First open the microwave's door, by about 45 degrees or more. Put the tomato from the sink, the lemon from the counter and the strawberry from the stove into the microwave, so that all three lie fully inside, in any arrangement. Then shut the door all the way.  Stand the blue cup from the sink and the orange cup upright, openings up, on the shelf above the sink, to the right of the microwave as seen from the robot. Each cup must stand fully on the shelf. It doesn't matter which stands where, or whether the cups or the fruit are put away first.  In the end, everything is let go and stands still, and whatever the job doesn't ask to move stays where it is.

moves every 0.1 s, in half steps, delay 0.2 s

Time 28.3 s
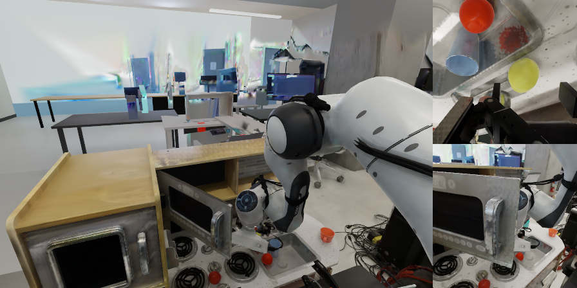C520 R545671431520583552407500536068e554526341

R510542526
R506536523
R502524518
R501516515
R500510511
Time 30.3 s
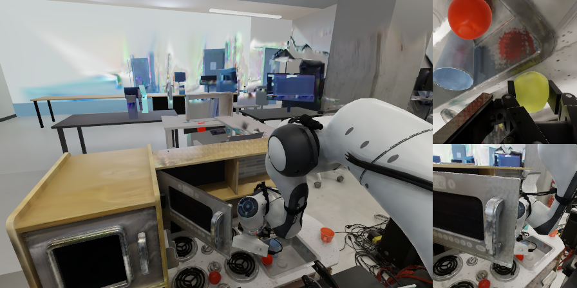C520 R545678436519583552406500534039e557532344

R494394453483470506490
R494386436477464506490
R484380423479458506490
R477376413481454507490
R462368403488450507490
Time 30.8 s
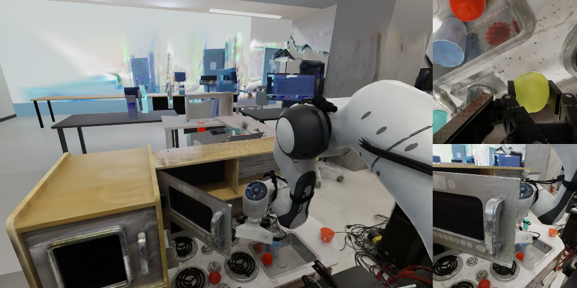C520 R541664433504588546401496515039e560523342

R452364398493450505490
R443360395499450504490
R436360396503452503490
R430360402508452504490
R429360411512452504490
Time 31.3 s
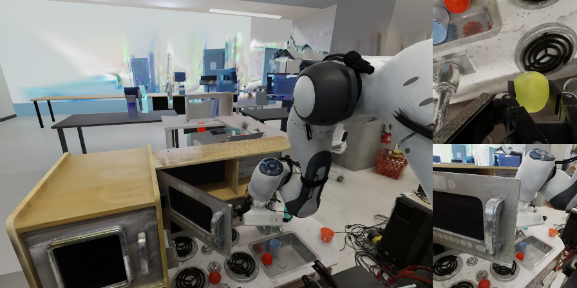C520 R527639419481589541403490479039e567504334

R426368431518452504490
R424378449524454502490
R432406478530464500490
R436430500531472497490
R436450513530478500490
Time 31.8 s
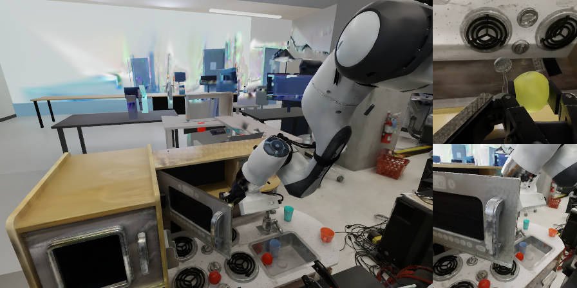C520 R508616412463582545415490448039e578494327

R431468521527484503490
R421480529525486506490
R414486538524488508490
R431494534518492508490
R427502529512494510490
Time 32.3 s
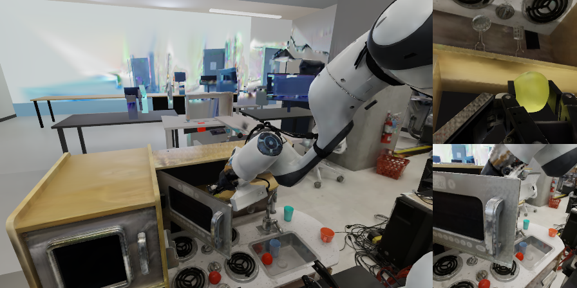C520 R496608414457573552423500436039e585496328

R423508524510494511490
R427510520508496510490
R428520518507496508490
R433528516505498507490
R439530514504498505490
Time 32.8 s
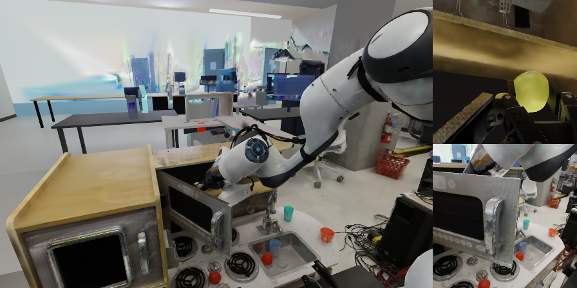C520 R483608418450567555426500433039e586504334

R447534513503498503490
R456532514
R467530514504498501490
R473528512
R480522509
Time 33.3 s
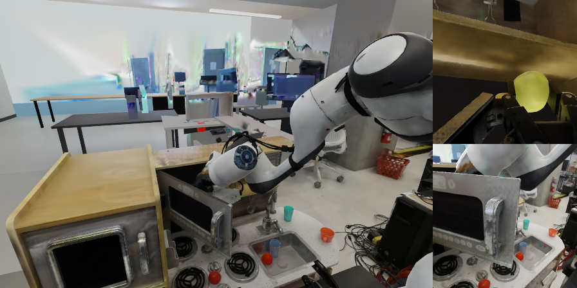C520 R475612420448566555427498432039e584511338

R482520509
R482520509
R482522509e491524512
R484524508e491524512
R485522505
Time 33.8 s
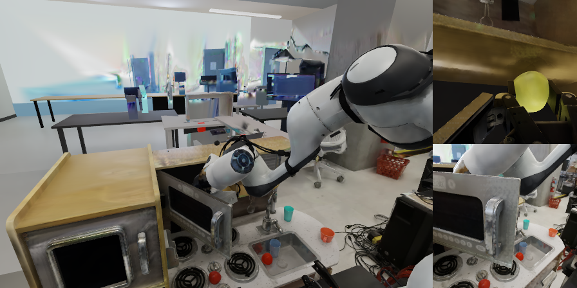C520 R473614421447565555427498432039e583514340

R488518502
R490512502
R492508501
R492508501
R494508500
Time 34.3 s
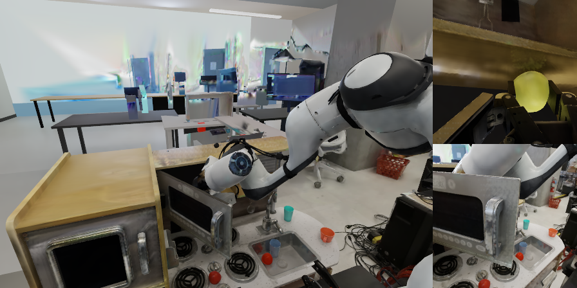C520 R472616422447565555427499431039e583517341

R493508498
R495506498
R497504499
hold
R504502501
